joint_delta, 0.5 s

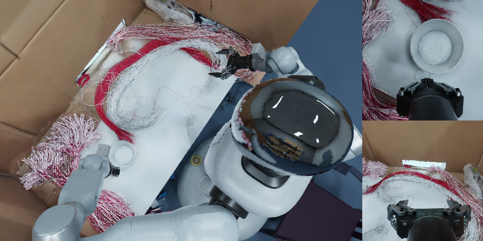R joints -107 82 74 136 13 -33 -47, 303 -317 232, 80 24 -56, 27 -96 -2, 101. L joints -43 -51 124 -93 -80 31 10, 406 294 24, 0 0 -100, -87 -49 1, 3. Camera 108 173 1230, 15 -20 -97, -82 -57 -1

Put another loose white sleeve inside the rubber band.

L504466534517478465493497
